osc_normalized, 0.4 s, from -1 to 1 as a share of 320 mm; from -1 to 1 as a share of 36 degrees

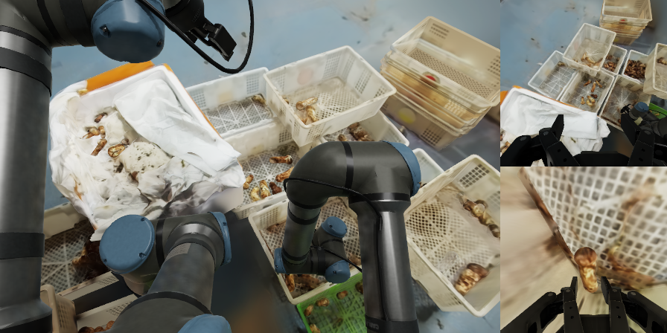R 300 -70 66, -39 11 -91, 51 -80 -32, 41. L 378 291 857, 48 0 -88, -2 -100 -1, 88. Camera 0 -84 1250, 42 31 -85, 59 -80 0

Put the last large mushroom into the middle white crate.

[-0.018, -0.001, -0.043, 0.298, -0.092, 0.082, 0.04, 0.000, 0.000, 0.000, 0.000, 0.000, 0.000, -1.00]
